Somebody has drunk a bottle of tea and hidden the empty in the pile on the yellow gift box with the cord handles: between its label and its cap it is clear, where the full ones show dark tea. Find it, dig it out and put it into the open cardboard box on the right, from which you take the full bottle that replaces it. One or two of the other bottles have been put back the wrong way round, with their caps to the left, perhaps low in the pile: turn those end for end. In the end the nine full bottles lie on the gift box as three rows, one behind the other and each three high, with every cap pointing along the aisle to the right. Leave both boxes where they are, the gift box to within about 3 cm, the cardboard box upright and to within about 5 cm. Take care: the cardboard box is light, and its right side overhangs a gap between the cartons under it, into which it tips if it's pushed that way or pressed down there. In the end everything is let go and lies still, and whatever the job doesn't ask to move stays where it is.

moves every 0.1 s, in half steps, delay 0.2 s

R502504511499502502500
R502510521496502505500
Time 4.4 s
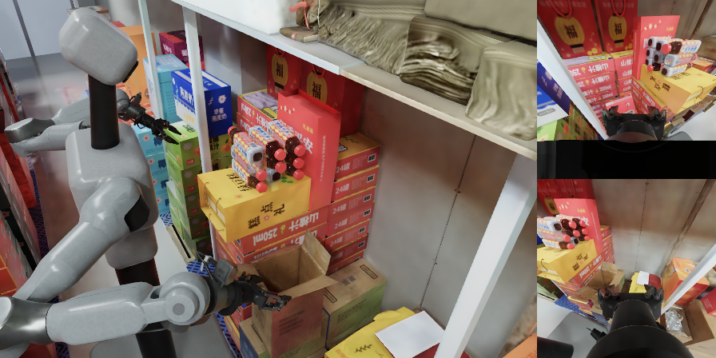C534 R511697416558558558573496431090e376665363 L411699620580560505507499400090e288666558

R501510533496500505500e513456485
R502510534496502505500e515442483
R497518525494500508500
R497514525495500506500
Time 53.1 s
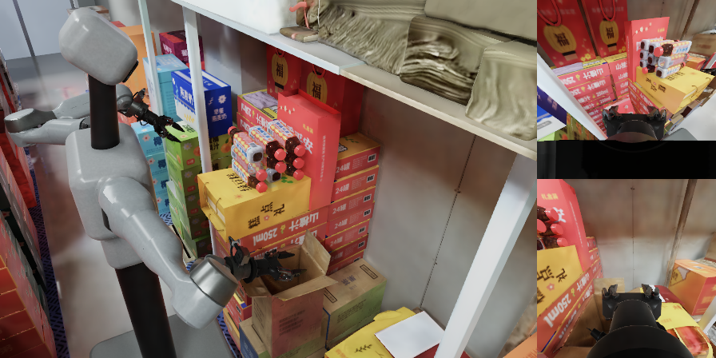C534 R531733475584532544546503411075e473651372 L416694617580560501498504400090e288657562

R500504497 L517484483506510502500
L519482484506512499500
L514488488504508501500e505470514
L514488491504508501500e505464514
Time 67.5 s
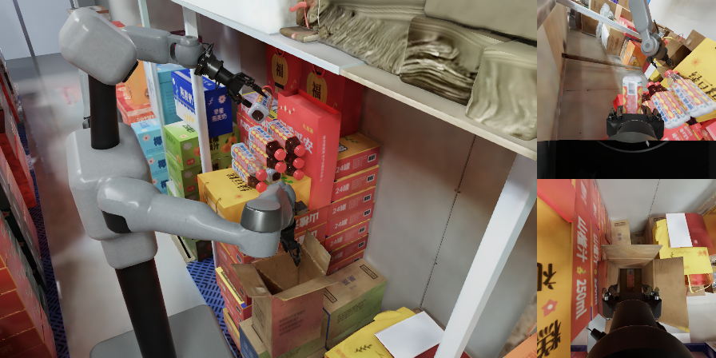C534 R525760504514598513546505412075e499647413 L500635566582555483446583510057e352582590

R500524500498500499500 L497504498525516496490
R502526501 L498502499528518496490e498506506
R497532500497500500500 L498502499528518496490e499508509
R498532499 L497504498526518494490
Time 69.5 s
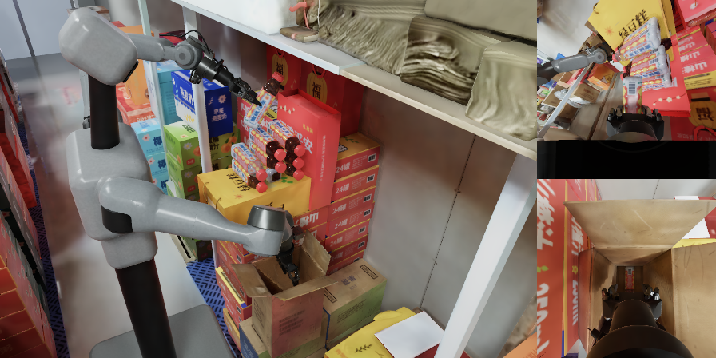C534 R525790504515598509546501411075e502659426 L500635566582555483510516598056e350586594

R498532499 L501500498529520494490
R500530500 L502500501529520494490
R500530500 L502498504529518491490
R501528498499500502500 L502496504526516492490
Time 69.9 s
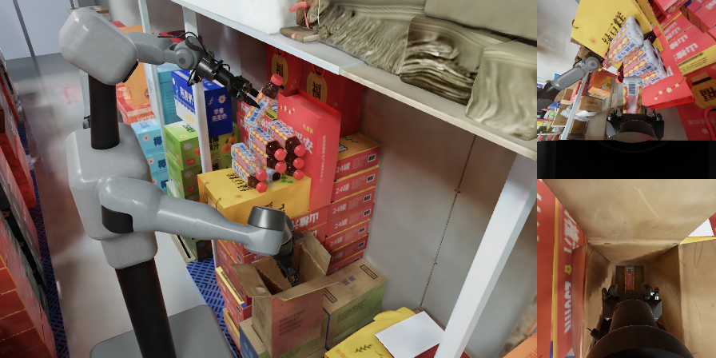C534 R525795505515598509546501411075e502662429 L499636565581556483525493596056e350586595

R501528498 L497502498513510499490
R503528500 L492504494505506504490
R500530500 L492502497504504505490
R498532499 L494502498504502505490
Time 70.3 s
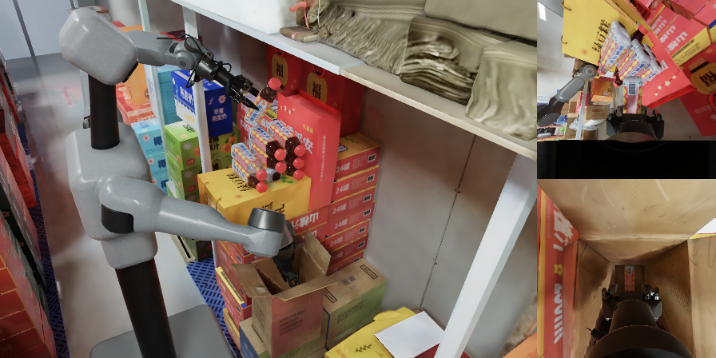C534 R525801505514599509546501411075e501665431 L499636565580557482535480591056e350586595

R500532500 L494502498504502505490
R500522500 L496500499
R500522500 L494500498505504504490e500482480
R502526501 L489504495507506508490e501474471
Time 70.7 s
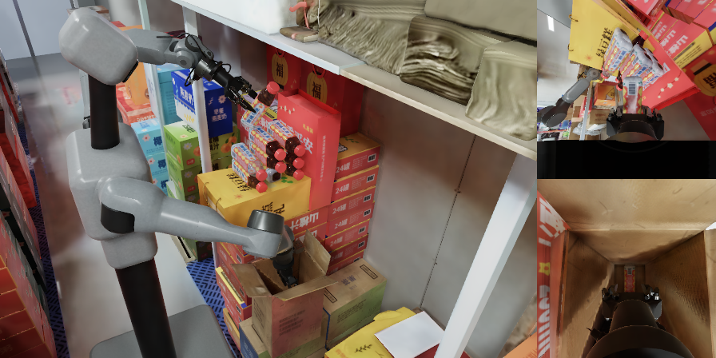C534 R525807505514599508546501411075e500669434 L497638564576562481539480590056e351585593

R501532498500500503500 L486506495506506509490
R500532500 L487508498506506509490
R502530497 L488508496506506509490
R498522499 L492502497505504506490e504474471
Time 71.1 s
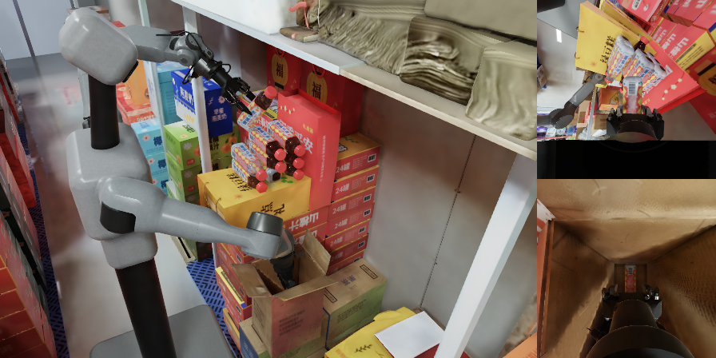C534 R525812505513599509546502411075e500672436 L493640562571567479545480587056e351581589

R500522500 L492502497505504506490e504472464
R502526501 L490506497504506508490
R500532500 L487508498506506509490
R498532499 L488510496506506509490e511476468
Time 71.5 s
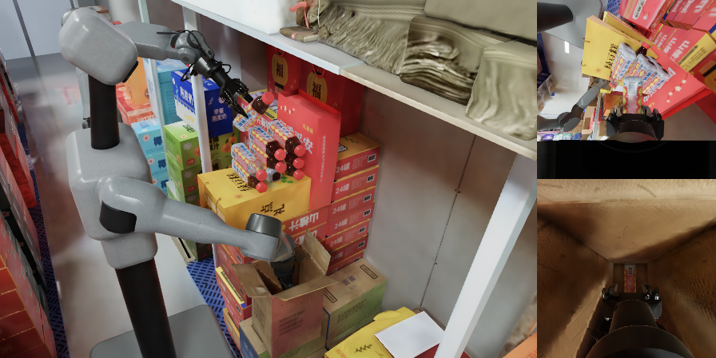C534 R526817505513599509546502411075e499675438 L490642560565573478551480584056e352577584

R500532500 L488510493506508509490e511472461
R500522500 L493504500505504506490
R501522498 L492504501504504508490
R500526500 L486508495505506511490
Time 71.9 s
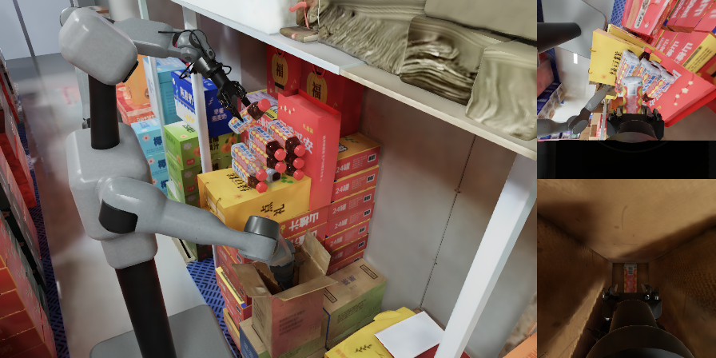C534 R526823505513599509546502411075e497679440 L487644558558579477557481580056e354573579

R500532497 L486512492506508512490e515478466
R498532499500500503500 L486512492507508510490e517476460
R500526500 L488510499507506508490
R503514500e497502515 L488510496506506509490
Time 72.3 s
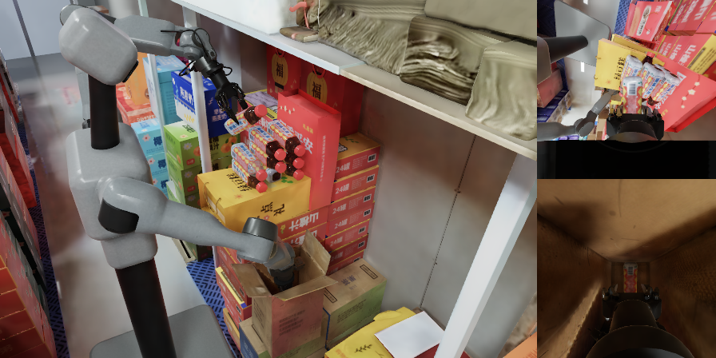C534 R526828505512599509546503411075e496682443 L483647556549584477563484576056e356570575

R500504500 L484512491506508512490
L483514490507510515490e523480462
R506496502 L483514493507510515490e525480459
R503498502 L493508500507504508490
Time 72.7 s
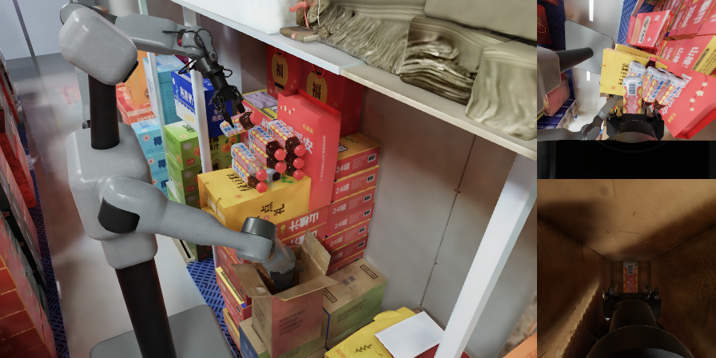C534 R525831505511599509546503411075e495684445 L480649554541588478568486572056e359568571

R503498502 L491510499505504506490
L485514494506508512490
L483516490507510515490
L483514490508508513490
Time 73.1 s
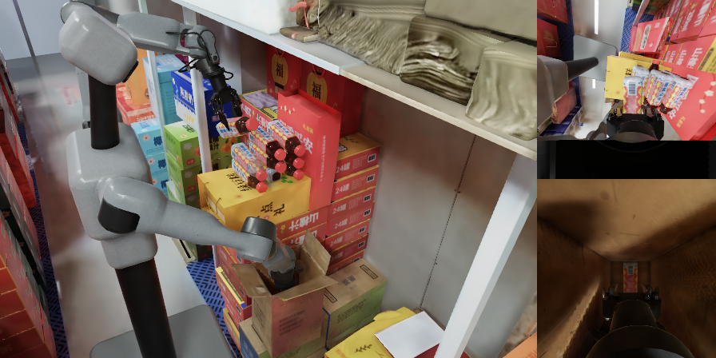C534 R525830505511599509546503411075e495684445 L476652552531593480574490567056e363565565

L491508496504504508490
L489510495504506508490
L485514494506508512490
L481518489507510515490
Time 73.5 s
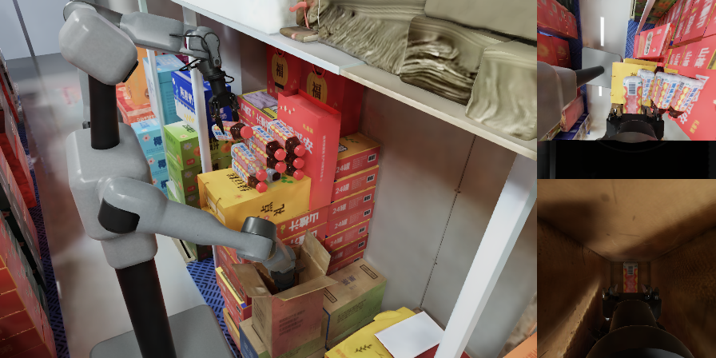C534 R526830505512599509546503411075e495684445 L472654550521596482578494562056e367564562

L483516490508510513490e523500502
L492510494504506508490e513504512
L495514494502504507490
L492522497504504508490
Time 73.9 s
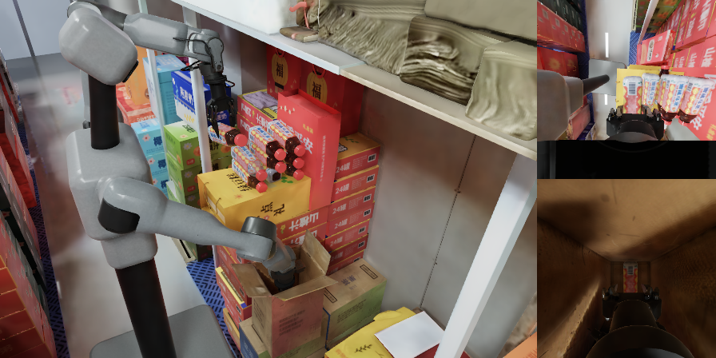C534 R526830505512599509546503411075e495684445 L468657548510598486583499556056e371563560

L488528493506506509490
L485530494506506509490
L483530493505508511490e524504508
L486526495505506511490e522506514
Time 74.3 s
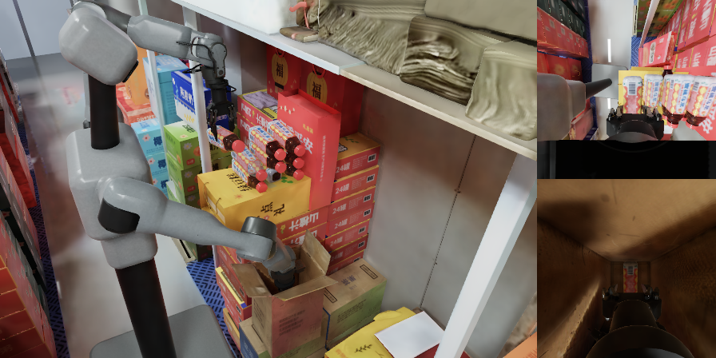C534 R526830505512599509546503411075e495684445 L466661547505599489584502554056e374563560

L494528495502502507490
L498530499
L499534502503500502490
L497534500
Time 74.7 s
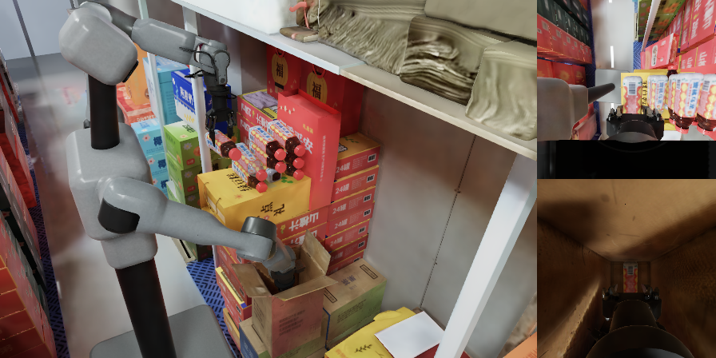C534 R526830505512599509546503411075e495684445 L464665546499600491586505551056e378564561

L496534499502500504490
L496536499502500504490
L497536500503500502490
L496534499503500502490
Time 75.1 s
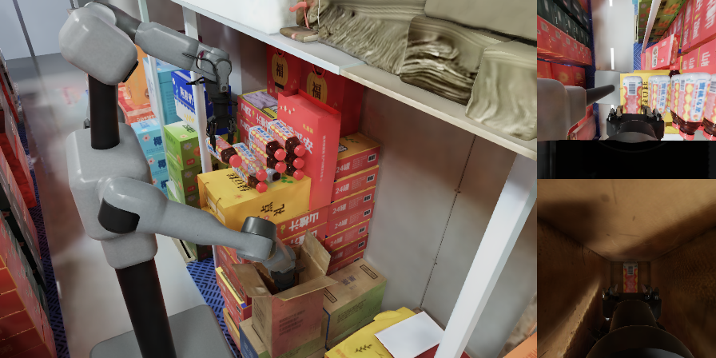C534 R526830505512599509546503411075e495684445 L464671546497600493586506551056e381564561

Re502492507 L496524499e515506513
Re502492507 L496524499502500504490e517508515
L499530502
L497534500503502502490
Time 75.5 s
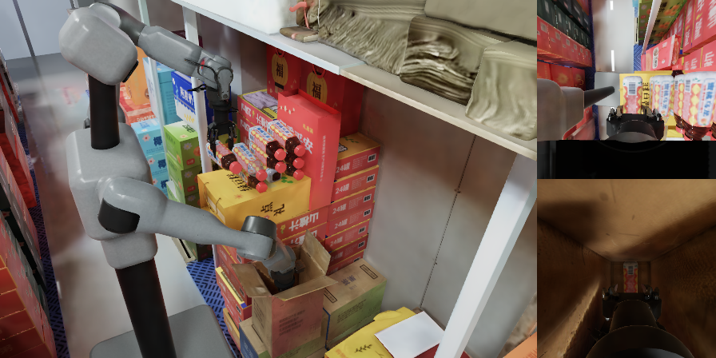C534 R526830505511599509546503411075e495683445 L464676546496600495586506551056e384565562

L496534499
L496536499502500504490
L497536500
L497534500503500502490
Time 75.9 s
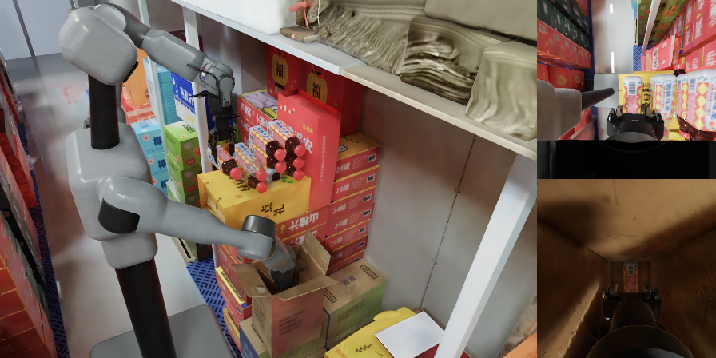C534 R526830505512599509546503411075e495683446 L464682546494600497586506550056e388566563

L494524501
L494524501
L497530500503500502490
L494536501
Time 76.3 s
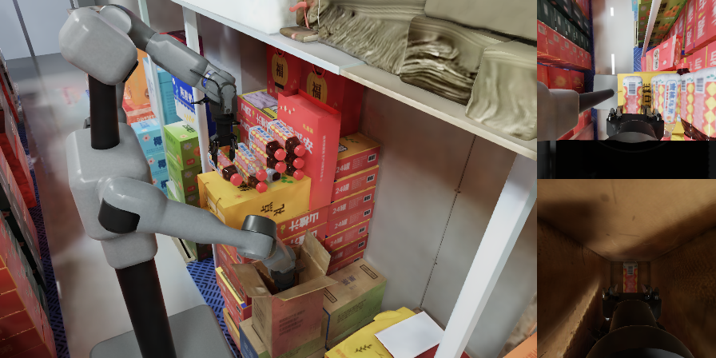C534 R526830505512599509546503411075e495683446 L464687546493600499586506550056e392567563

L494536501e523510509
L494534501500498503490
L496524499
L496524499
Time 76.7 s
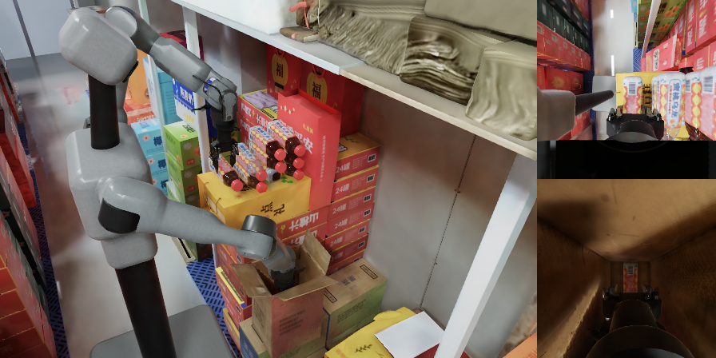C534 R526830505512599509546503411075e495683446 L464693546492600500586506550056e395568564

L497530500
L493534500
L493524500
L494520501
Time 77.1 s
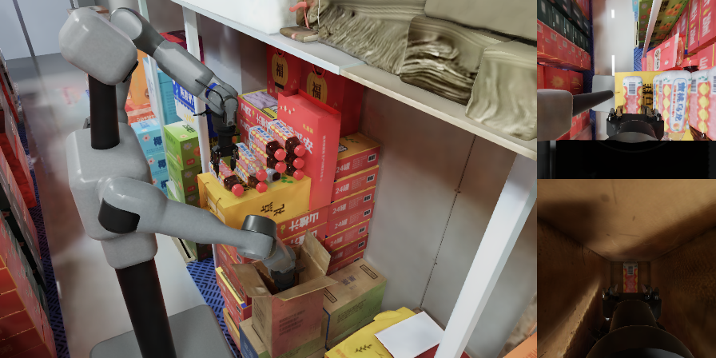C534 R526830505512599509546503411075e495683446 L465698546492600500586507551056e398570565

L497520500
L494516501502500501514
L494510501502500501510
L494506501500500503507e503506510
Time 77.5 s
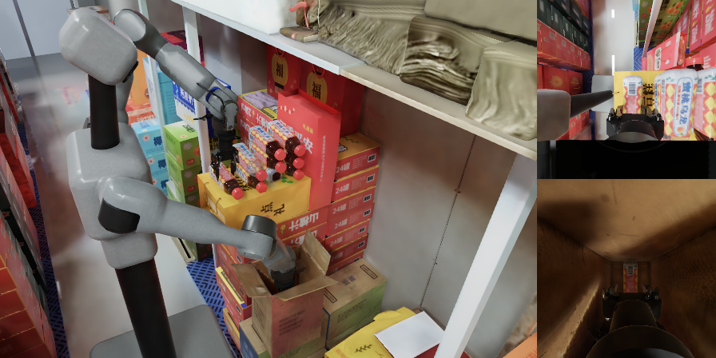C534 R526830505512599509546503411075e495683446 L464701546492600500586507551057e400571566

L494506501e502506511
L497506500
L496506502
L496506502
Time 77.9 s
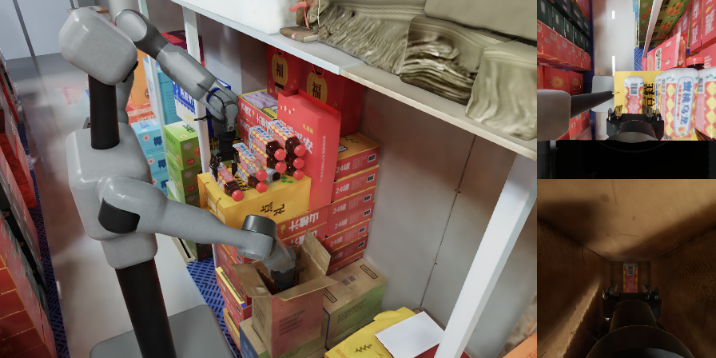C534 R526830505512599509546503411075e495683446 L464701546491600501586507551066e401571566

L496504499
L497490500
L500476500
L503468502
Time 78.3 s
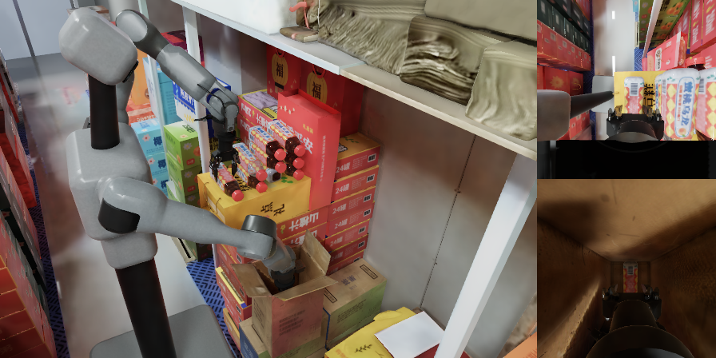C534 R526830505512599509546503411075e495683446 L464701546491600501586508551066e401571566

L504468501
L504480501
L508480503498500496500
L510474507496500495500
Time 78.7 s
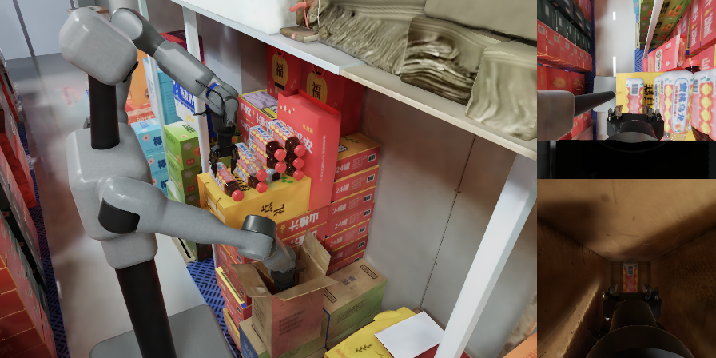C534 R526830505512599509546503411075e495683446 L464697546490600501586508551066e398570565

L512468507496500495500
L512470507495500496500
L514470508494500495500
L514470508495498494500
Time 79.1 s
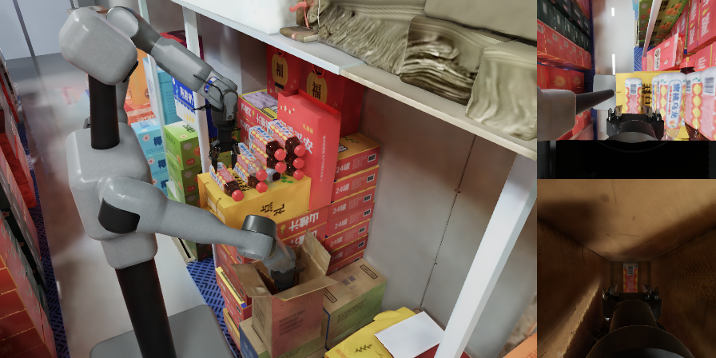C534 R526830505512599509546503411075e495683446 L465692546492600498586508550066e395569566

L512472507496498495500
L514474508494500495500
L517474510492500494500
L519472511492498494500
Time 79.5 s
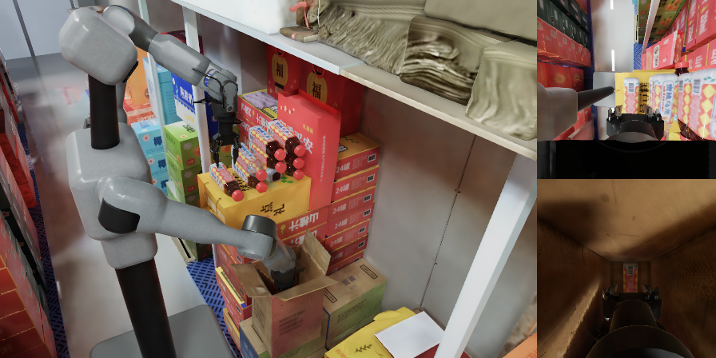C534 R526830505512599509546503411075e495683446 L467687547495600494586507550066e391569568

L517472510492498494500
L519472511491498491500
L517472510491500491500
L513476509494500495500
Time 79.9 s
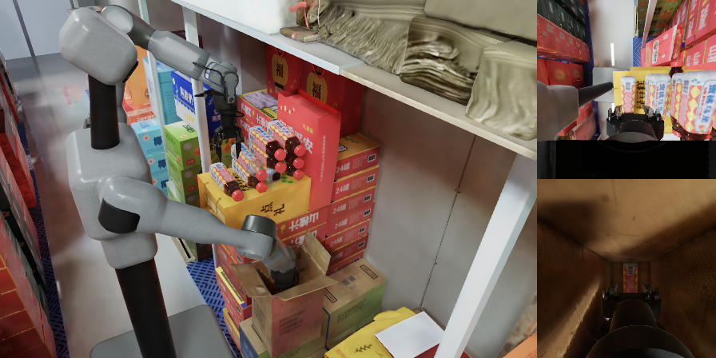C534 R526830505512599509546503411075e495683446 L470682549499599487586507550066e388570572

L515476511494498495500
L517474510492498494500
L517474510492498494500
L516476512492500494500
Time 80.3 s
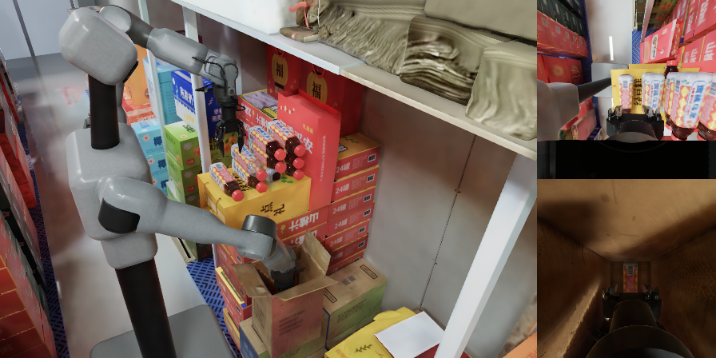C534 R526830505512599509546503411075e495683446 L472678550502598483586507550066e386570574

L515478511495500494500
L513480509495498494500e492500501
L511480505494498495500
L510482507495498496500
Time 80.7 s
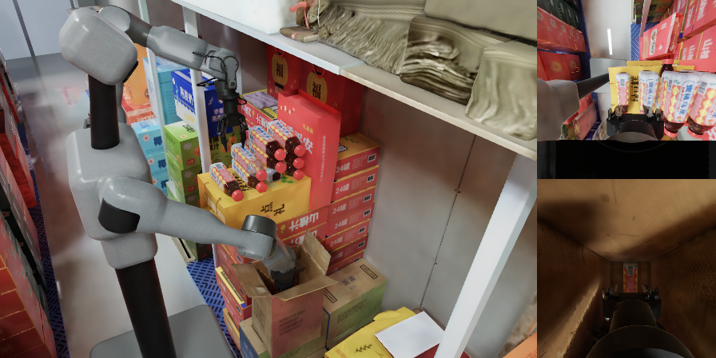C534 R526830505512599509546503411075e495683446 L475673552507597477586506550066e383572577

L510484507
L508486506495500496500
L508486506495500496500
L508488506
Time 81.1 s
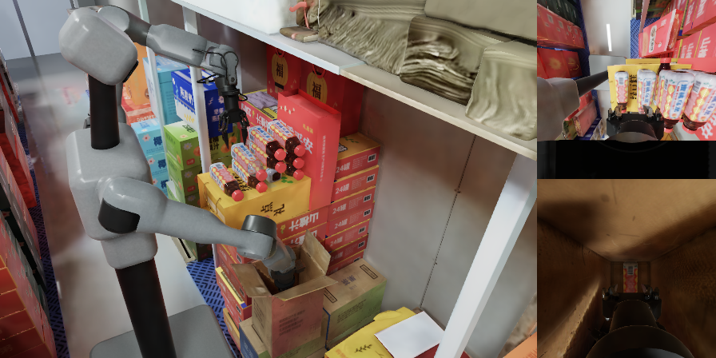C534 R526830505512599509546503411075e495683446 L476670552508596474586506551066e383572578

L506490505497500498500
L506492505
L506492505497500498500
L506490505
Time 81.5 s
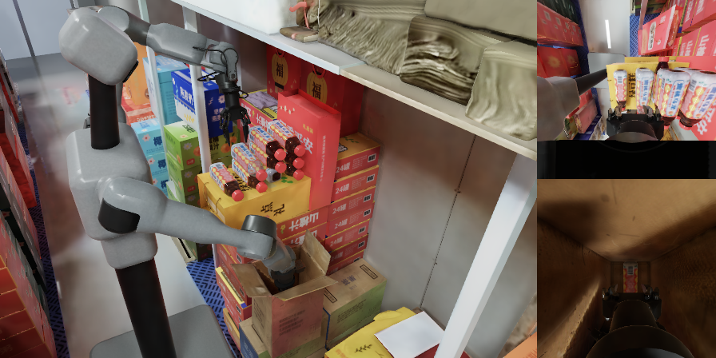C534 R526830505512599509546503411075e495683446 L478668553510595472586506550066e382572579

L505490504497498498500
L506490505
L506490505497500498500
L506490505
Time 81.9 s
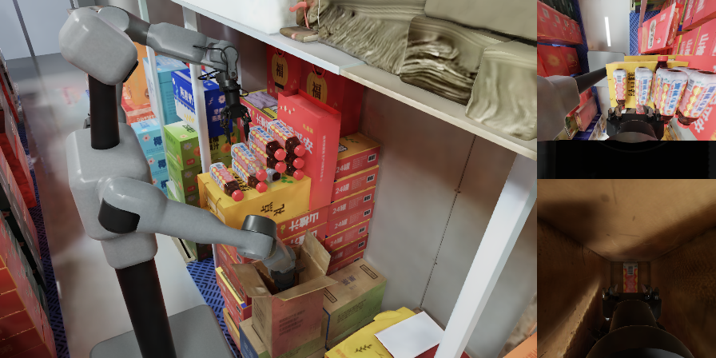C534 R526830505512599509546503411075e495683446 L478667554511595470586506550066e381573580

L506492505497500498500
L505492504
L505492504497498498500
L503494502
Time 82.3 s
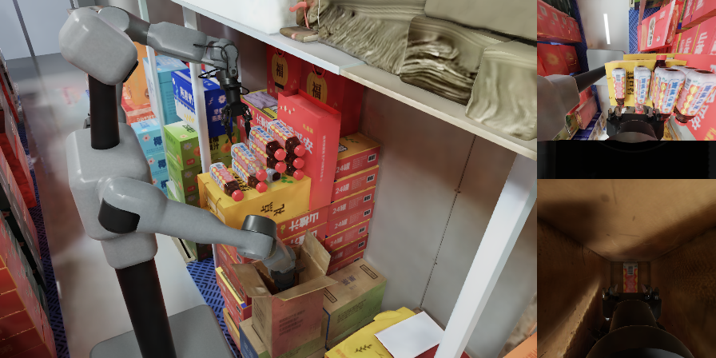C534 R526830505512599509546503411075e495683446 L479665554513594468586506550066e381573581

L503496502
L503498502
L502498501
L502496501
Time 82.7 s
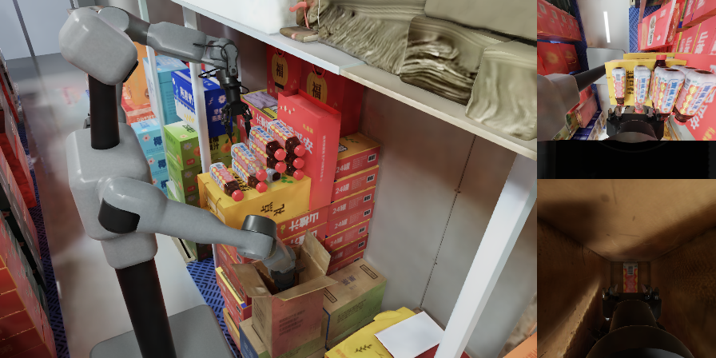C534 R526830505512599509546503411075e495683446 L480665554513593467586506551066e381574581

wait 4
R500512500
R501524498
R498532496
R496524495
R495524496
R497528498499502502500
